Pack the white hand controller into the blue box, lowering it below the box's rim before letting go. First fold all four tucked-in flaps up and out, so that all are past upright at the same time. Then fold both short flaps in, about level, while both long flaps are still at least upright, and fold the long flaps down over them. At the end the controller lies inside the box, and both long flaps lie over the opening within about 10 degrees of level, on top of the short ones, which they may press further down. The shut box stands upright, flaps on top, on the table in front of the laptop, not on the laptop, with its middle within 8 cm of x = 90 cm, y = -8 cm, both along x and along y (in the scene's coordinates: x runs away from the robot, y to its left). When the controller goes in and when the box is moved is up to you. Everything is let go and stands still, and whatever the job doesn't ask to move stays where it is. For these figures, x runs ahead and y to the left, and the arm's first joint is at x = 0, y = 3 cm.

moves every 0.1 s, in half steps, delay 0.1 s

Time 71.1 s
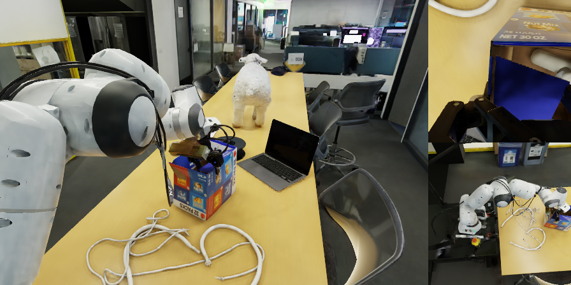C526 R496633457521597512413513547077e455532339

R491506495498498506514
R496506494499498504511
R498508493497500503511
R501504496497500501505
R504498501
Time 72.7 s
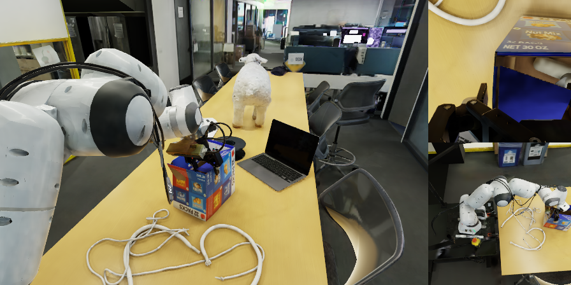C526 R496634454526596505414521547088e453533340

R519502519484504448500
R525496519482502447500
R529494520482502447500
R528492524484502446500
R527492526484500446500
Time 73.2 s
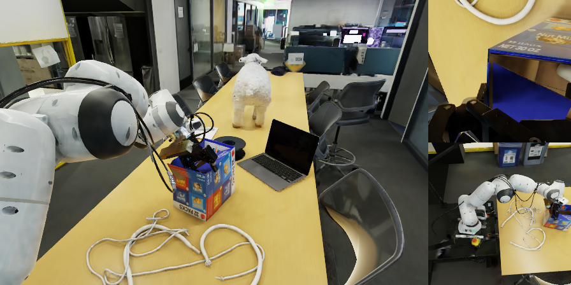C526 R497633453550586492423548541088e445539345

R525492527484498446500
R523490527484498446500
R518492527491498457500
R514494528498498470500
R512494527503498480500
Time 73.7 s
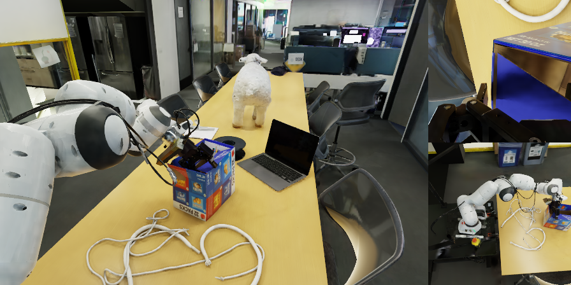C526 R499632454569571483436570533088e438549350

R514492522505500485500
R513492519504500487500
R511494518504500487500
R506498515504500489500
R501502511503500492500
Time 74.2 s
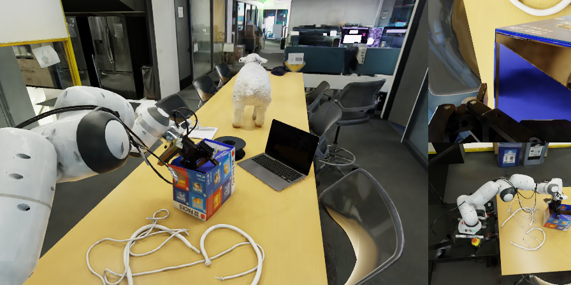C526 R500631456572567483440573533088e437553352

R498504506
hold
hold
R503496497
R503496497
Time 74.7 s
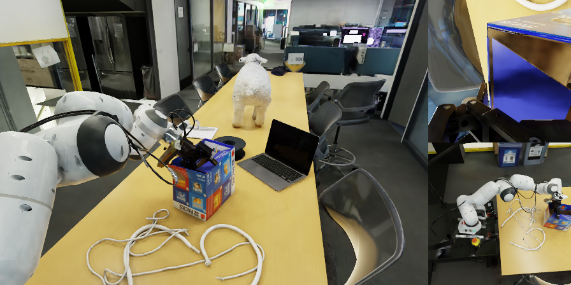C526 R500632457575565484443575534088e437555353

hold
hold
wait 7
R497500497
R497502497
R497502497
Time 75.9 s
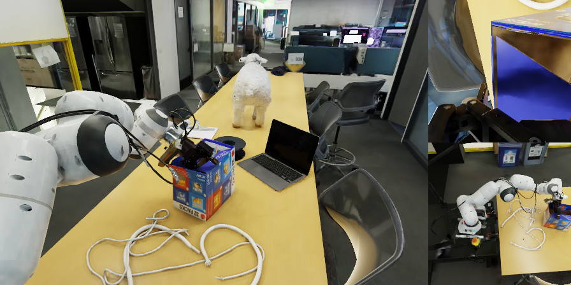C526 R501631457575565484443575534088e437555353

R497504497
R497504497
R497504497
hold
hold
hold
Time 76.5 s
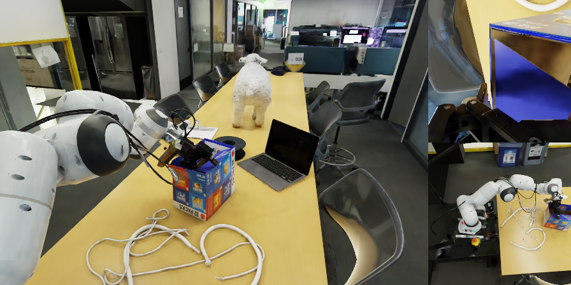C526 R500632457574565484442574534088e437555352

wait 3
R500498506500498500500
R498498512
R498498512
R498498512
R502494511
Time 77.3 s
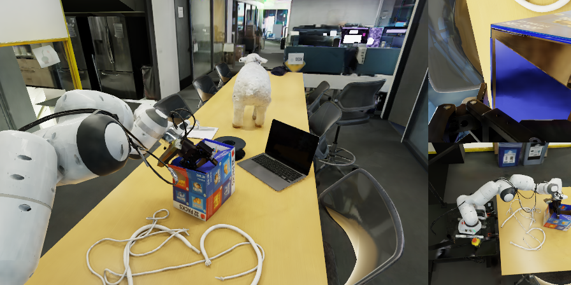C526 R500632457574565484442574533088e437554352

R503490510
R506488508
R507486504
R509486505
R509486503
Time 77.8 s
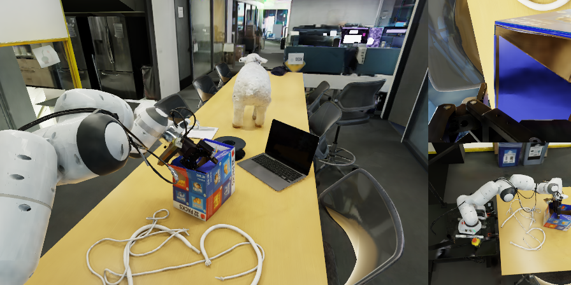C526 R500630457574565484441574533088e437554352

R504476508503496499500
R498468512504496499500
R497458514505494497500
R497454516507494498500
R499452515507492498500
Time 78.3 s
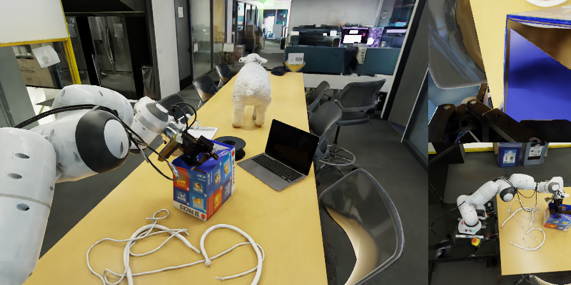C526 R501626458574566486441573534088e437552351

R502452511507492498500
R508452509508492496500
R513452506506490496500
R517454506506490496500
R522456503506490496500
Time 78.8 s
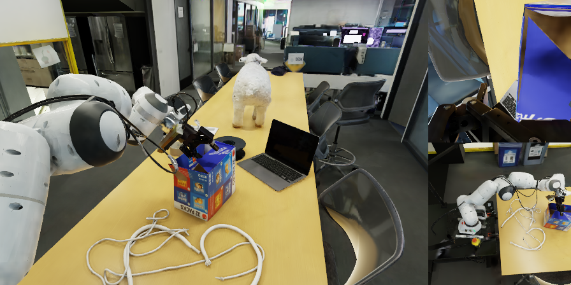C526 R501617460573567490439572535088e438547349

R518468502506492496500
R516482501504494495500
R507496511504494495500
R499504516504494495500
R494508523504494495500
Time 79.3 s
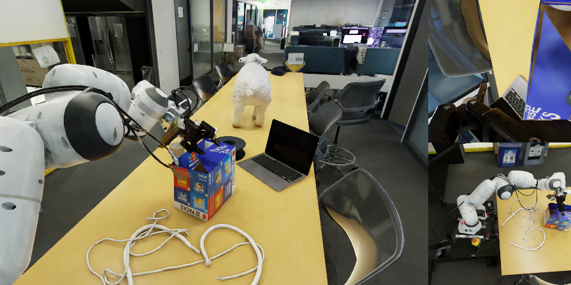C526 R502612460573568493438571535088e438543347

R495508521504494495500
R492510525504496495500
R493510527504496495500
R492512531506496496500
R491512533506496496500
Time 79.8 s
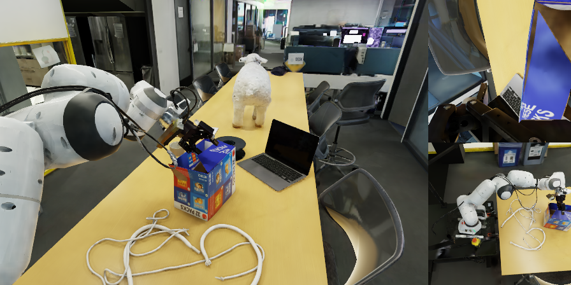C526 R500613461573568494438570534088e437543348

R490512535506496496500
R495510534506496496500
R498510531506498496500
R501508528506498496460
R502508526506498496460
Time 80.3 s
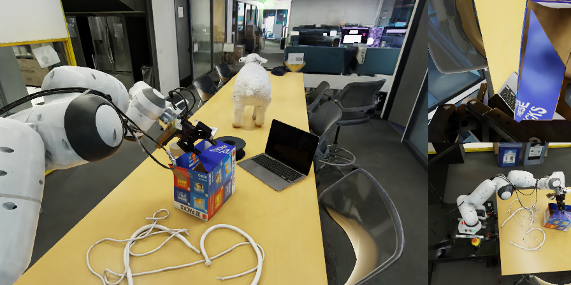C526 R499613462573568495437570534087e437544348

R502508524506498496460
R502506524506498496460
R503506522504500495460
R505504516504500495460
R507502511503500497460
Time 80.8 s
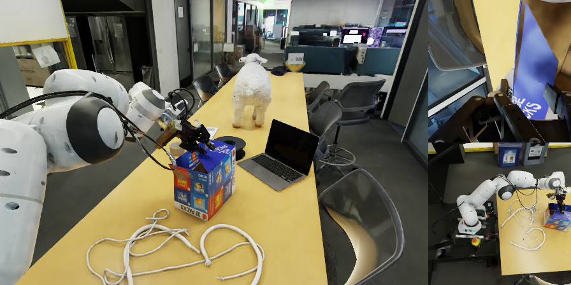C526 R498614464573568496437570534041e437546349

R507498504503502497465
R504494499501502498475
R501494496501502498484
R497496495500500500494
R494504494
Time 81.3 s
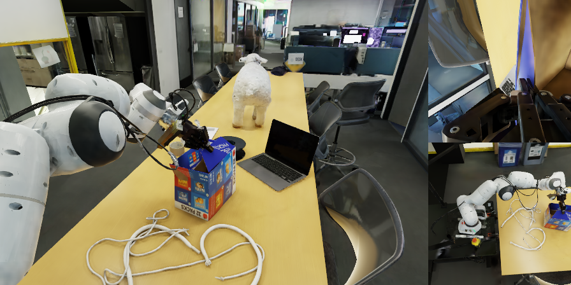C526 R500614466575566497439571535004e437548350

R494504494
R494504494
R494504494
R494504494
R496504494
R496504494
R496504494
R496504494
R496504494
R496504494
R497504495
R499504496
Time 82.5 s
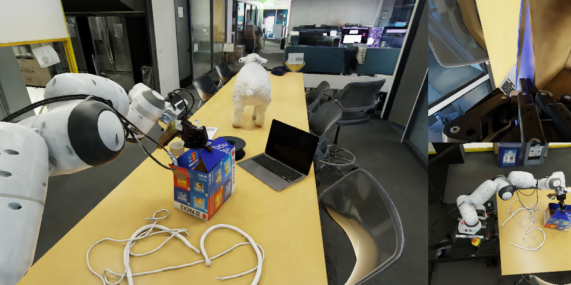C526 R499614466575566497439571535004e437547349

R499504496
R499506496
R504498493506502515496
R507492492514502526496
R513488487521504537496
R515484486525506544496
R519482481527514545496
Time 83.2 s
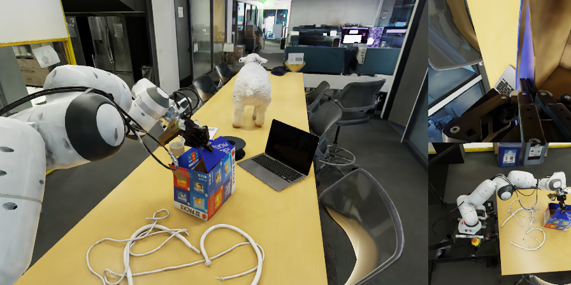C526 R500613465569573501433563539004e439542347

R520482479526520542496
R520482479525524538496
R519482481526526536496
R521484482526528534496
R521484482529528533496
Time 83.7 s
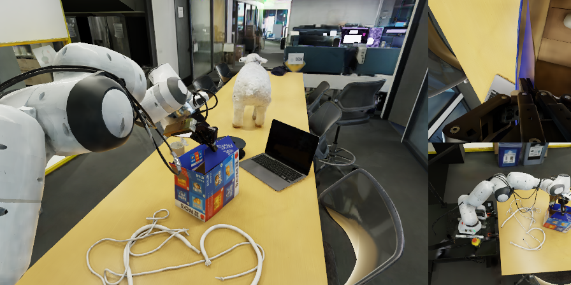C526 R503611461548588506427536558004e446532341

R523486481530530531496
R524486479530530531496
R521488475527536526496
R519490475525540521496
R515490474522542516496
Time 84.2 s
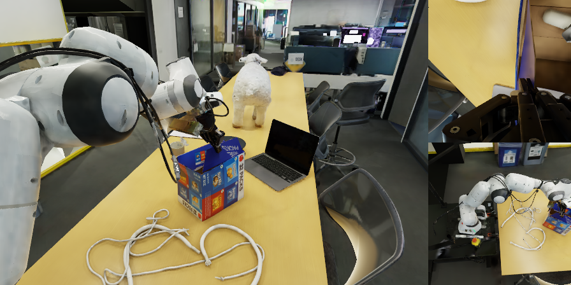C526 R506610457535593512435515574004e450527336

R515490475521542513496
R515492474521544513496
R518492472521546511496
R518492470522546510496
R519492468523546508496
